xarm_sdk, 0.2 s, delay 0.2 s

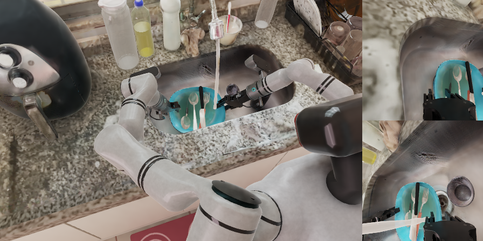R 443 -24 52, 30 53 -79, -14 -79 -59, 35. L 480 177 60, 27 -34 -90, -17 -94 30, 42. Camera -38 304 869, 49 -16 -86, -31 -95 0
right.set_servo_cartesian([442.6, -24.4, 52.0, -143.2, -9.6, -16.9])
right.set_gripper_position(469)
left.set_servo_cartesian([479.6, 176.7, 60.1, 161.3, -18.2, -4.3])
left.set_gripper_position(553)

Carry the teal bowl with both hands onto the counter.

right.set_servo_cartesian([449.5, -18.1, 40.3, -143.2, -9.8, -16.9])
right.set_gripper_position(0)
left.set_servo_cartesian([477.2, 174.8, 42.7, 161.2, -18.1, -4.2])
left.set_gripper_position(0)
